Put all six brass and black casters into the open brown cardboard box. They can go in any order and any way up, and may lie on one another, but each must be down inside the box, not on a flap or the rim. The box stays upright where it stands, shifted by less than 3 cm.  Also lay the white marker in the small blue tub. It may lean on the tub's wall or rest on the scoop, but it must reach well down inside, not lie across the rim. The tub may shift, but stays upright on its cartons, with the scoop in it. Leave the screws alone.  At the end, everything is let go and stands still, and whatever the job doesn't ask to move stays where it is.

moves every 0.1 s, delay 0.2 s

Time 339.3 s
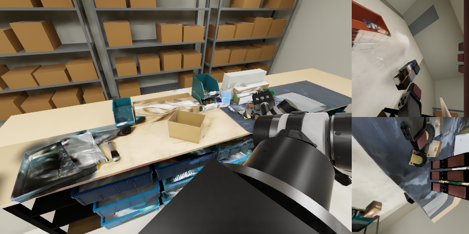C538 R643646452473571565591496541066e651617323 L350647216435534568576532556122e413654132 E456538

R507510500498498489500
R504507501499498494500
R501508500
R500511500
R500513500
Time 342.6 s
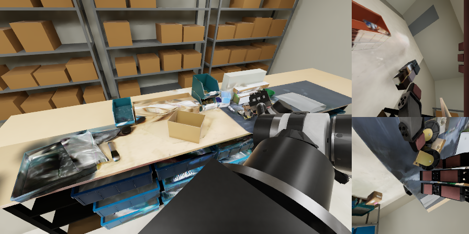C538 R638641449481573566593492536033e647620329 L350647216435534568576532556122e413654132 E456538

R452469491504508511500
R452469492504508511500
R452469491504508511500
R452469491505509511500
R452469491505509511500
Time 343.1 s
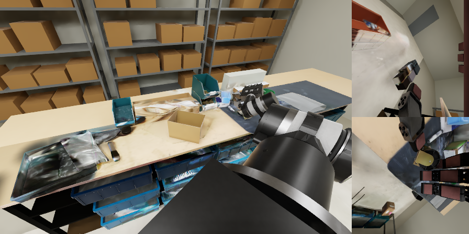C538 R613625443480565573598508520033e625631349 L350647216435534568576532556122e413654132 E456538

R452469491504508511500
R452469491504508511500
R451469491504508511500
R451469490504509511500
R451469490504509511500
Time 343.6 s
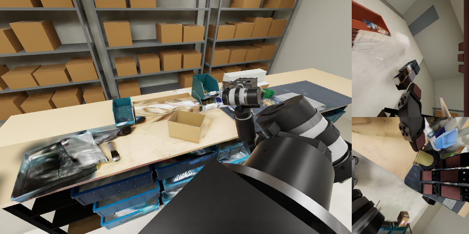C538 R588610436482557580596526503033e589633371 L350647216435534568576532556122e413654132 E456538

R451470490504508511500
R472482494503504506500
R492495500
hold
hold
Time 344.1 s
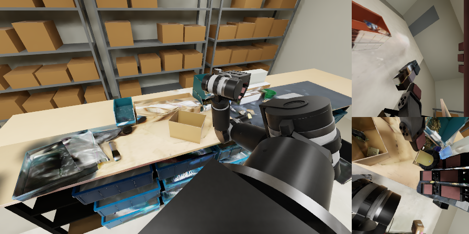C538 R570599433484550585592539495033e561625379 L350647216435534568576532556122e413654132 E456538

hold
R492505500499501501500e494501497
R468516499497501503500e477503490
R440527496495500503500e458505480
R418533489495500502500e444505470
R408531479497499501500e439502462
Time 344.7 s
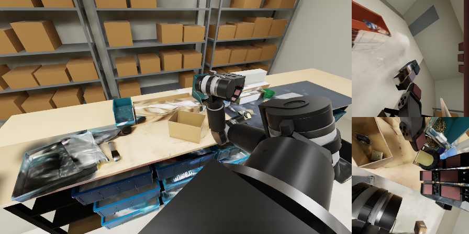C538 R558606432484552584590542492033e551626374 L350647217436534568576532556122e413654132 E456538

R409522471500499498500e441499457
R418513467503498496500e448496457
R436505468504497497500e461495463
R462501479503498498500e477496477
R486499492e492498492
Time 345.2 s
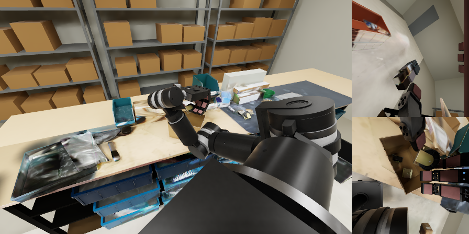C538 R513616418483551585591540494033e526627357 L350647216435534568576532557122e413654132 E456538

R498500499
hold
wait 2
R501506500
R502512500
R503514500500501500500
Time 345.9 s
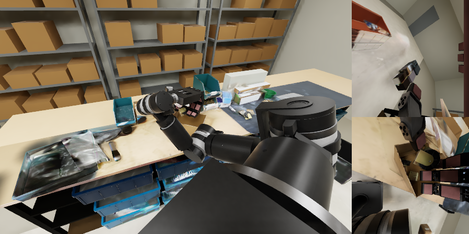C538 R510617416483550585592540495033e522627352 L350647216435534568576532556122e413654132 E456538

R503511500
R501511500e502507490
R500513500e501507488
R500515499
R501513500
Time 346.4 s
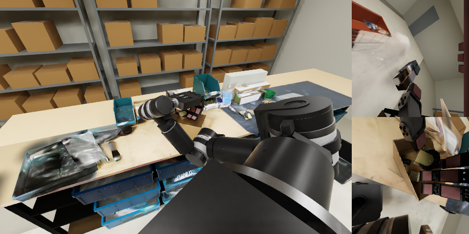C538 R510624416484549585592540494033e524630349 L350647216435534568576532556122e413654132 E456538

R501513500
R501513500
R501513499
R500512499
R500511500
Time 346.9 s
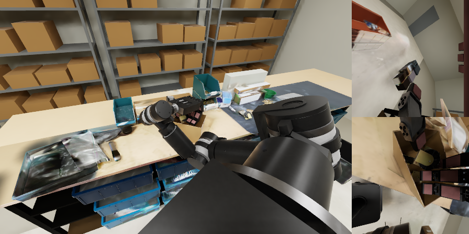C538 R510631416484550585592540494033e527633346 L350647216435534568576532556122e413654132 E456538

R501510500
R501510500
R500510500
R500505500500500500529
R501501500500500500529
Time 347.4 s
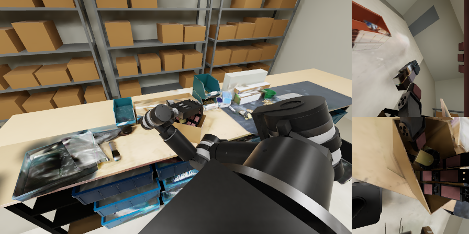C538 R510637416484550585592540494033e529635345 L350647216435534568576532556122e413654132 E456538

R501500500500500500507
hold
hold
hold
hold
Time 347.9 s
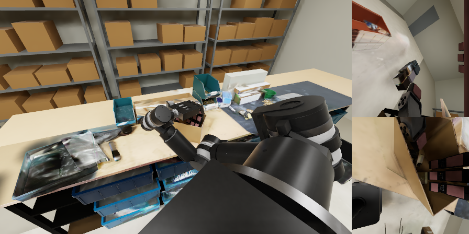C538 R510637416484550585592540494061e529635345 L350647216435534568576532556122e413654132 E456538

R500482500
R500464500
R501458501
R502458501e482482504
R516465501499501498500e489488503
